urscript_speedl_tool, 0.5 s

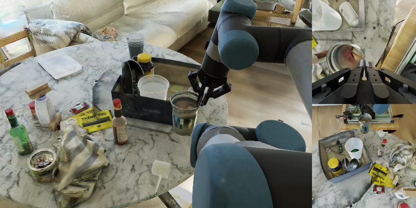R 137 509 660, -19 98 6, 94 20 -28, 4. Camera 715, 0 62 78, 100 0 0

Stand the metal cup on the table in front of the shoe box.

speedl(in_tool([-0.002, 0.012, 0.058, 0.00, 0.00, 0.00]), a=5)
rq_move(245)
